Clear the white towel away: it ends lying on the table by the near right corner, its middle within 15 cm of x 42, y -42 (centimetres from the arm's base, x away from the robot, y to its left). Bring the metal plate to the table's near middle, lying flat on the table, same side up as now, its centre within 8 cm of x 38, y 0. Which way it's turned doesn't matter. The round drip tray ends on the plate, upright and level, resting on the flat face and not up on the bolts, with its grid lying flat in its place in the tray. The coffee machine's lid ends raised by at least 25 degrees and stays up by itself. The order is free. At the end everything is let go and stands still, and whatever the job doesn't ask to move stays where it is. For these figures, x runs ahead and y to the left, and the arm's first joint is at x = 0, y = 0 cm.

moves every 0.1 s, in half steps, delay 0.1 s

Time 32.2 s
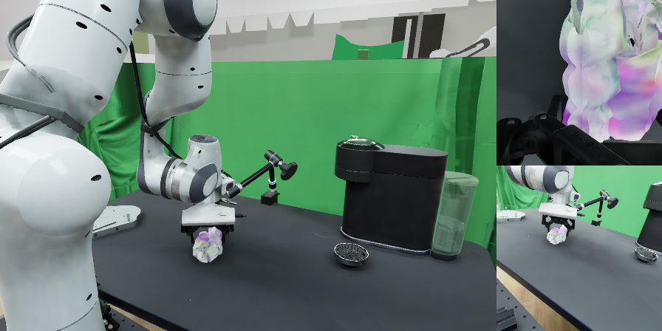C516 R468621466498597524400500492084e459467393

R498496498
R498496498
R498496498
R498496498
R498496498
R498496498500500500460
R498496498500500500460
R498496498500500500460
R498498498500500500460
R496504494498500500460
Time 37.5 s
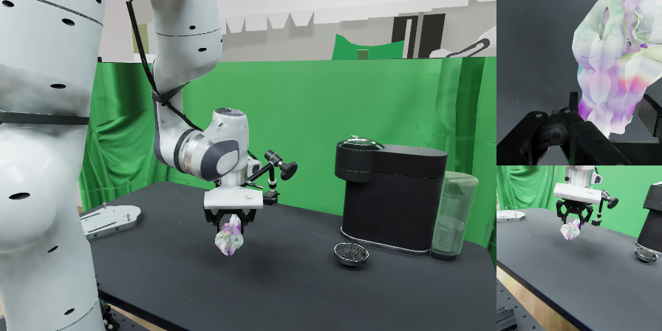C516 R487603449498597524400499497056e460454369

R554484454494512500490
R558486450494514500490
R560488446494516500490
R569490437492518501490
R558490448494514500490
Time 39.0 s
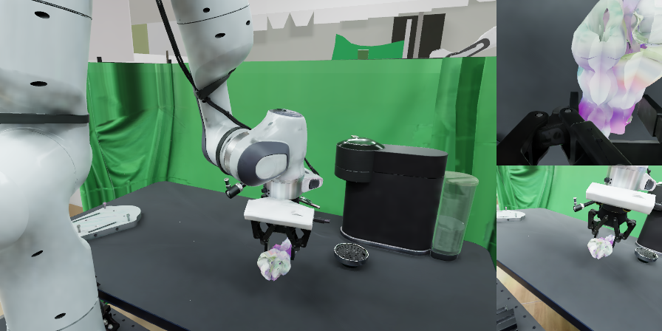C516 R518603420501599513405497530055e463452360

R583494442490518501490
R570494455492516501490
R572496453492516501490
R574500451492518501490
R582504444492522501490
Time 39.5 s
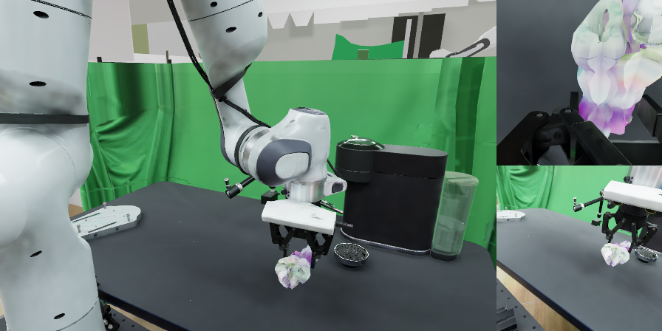C516 R528601410501600510408498538055e464453358

R569506457494518502490
R572508453494518504490
R576508450492520503490
R585508442490522503490
R572508453492516503490
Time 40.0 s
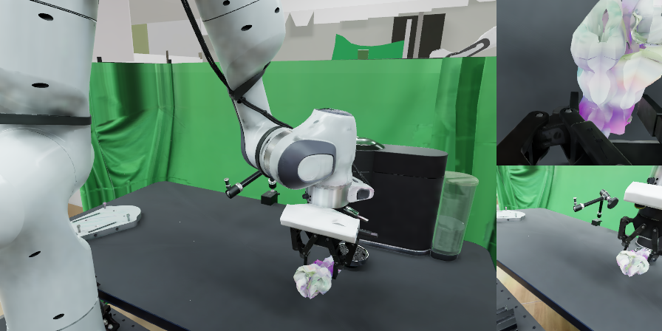C516 R538601400501600506413498548055e467454356

R576512452492518503490
R578518448492520503490
R587522440490522503490
R591534439492518501490e562542503
R591544443492512501490e568548501
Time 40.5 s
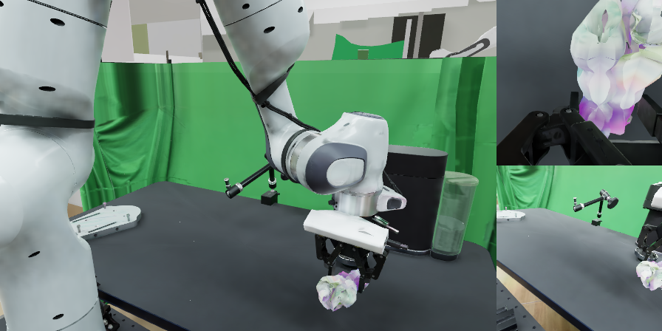C516 R548602392500600503418498557055e472456355

R582548452494506502490
R565542469
R556542476
R550538478
R546534477
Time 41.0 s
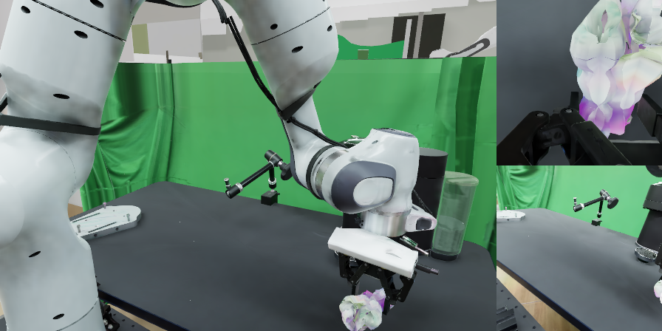C516 R559609384500600502422499562055e481463355

R542530475
R540528477
R536522479
R533522482
R529524484
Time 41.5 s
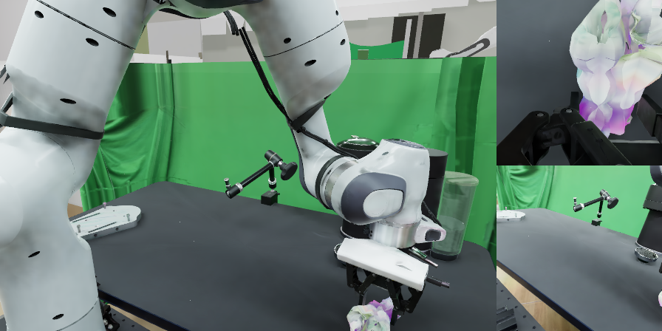C516 R562613383499600502422498562054e485466355

R527526486
R527524486
R527520486496498498530
R525516486496498498530
R523514488496498498530
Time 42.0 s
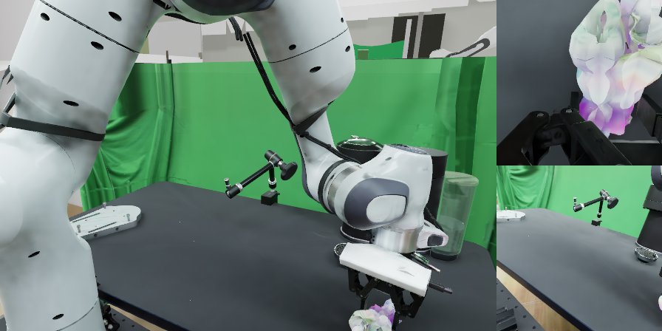C516 R563615382499600501422498562058e486468355

R523512488498498498523
R525510488498498496515
R521508490498498498507
R515506493
R508504497
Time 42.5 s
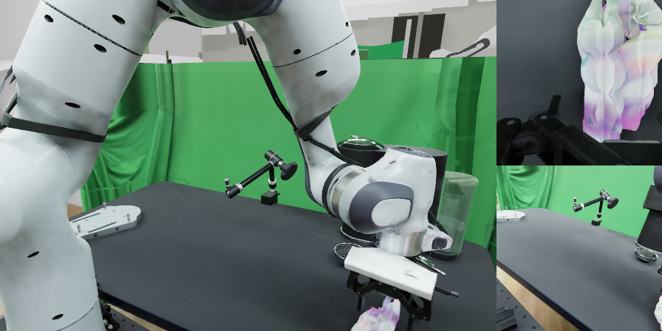C516 R565616381499600500421499561084e488469354

hold
hold
R498498502
R498498502
R498498502
R498498502
R498498502
R498498502
R498498502
R498498502
R498498502
R498498502
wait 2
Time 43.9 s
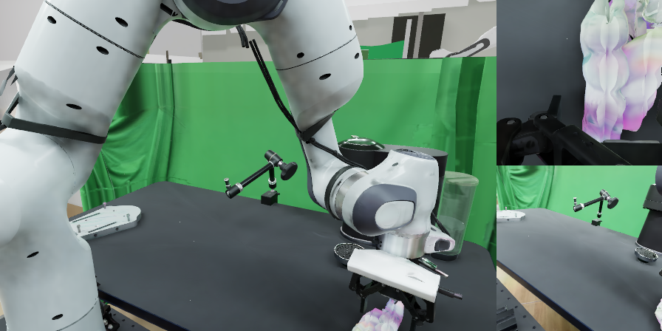C516 R566617381499600500421499561084e488470354

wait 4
R496482500
R496466500
R492426501
R484392503
R457384517500500502460
R432388529500500502460
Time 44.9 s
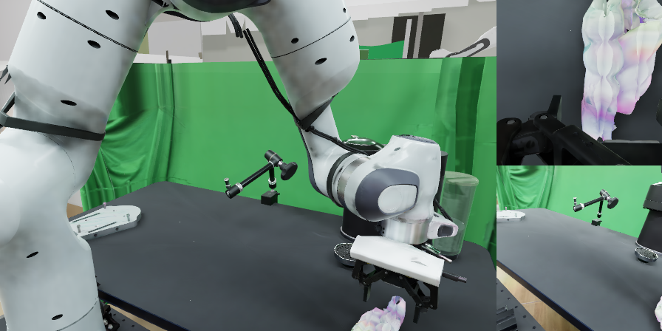C516 R568609382501600500420501560083e485466354

R407424541500502502461
R392458548502502504470
R388482550502502504478
R411492537502502504487
R419494538502502502495
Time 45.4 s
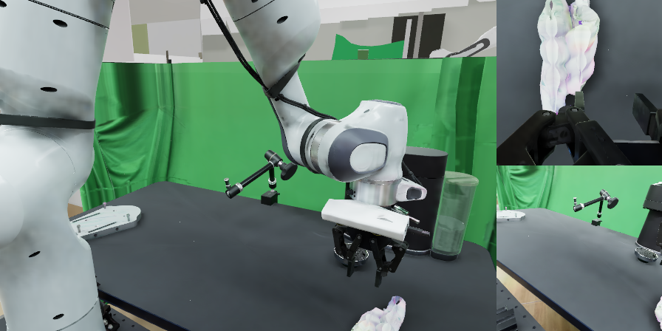C516 R555597390500600499420501560044e472457355

R421494540
R416494548
R427492541
R424492544
R422490544504500498500
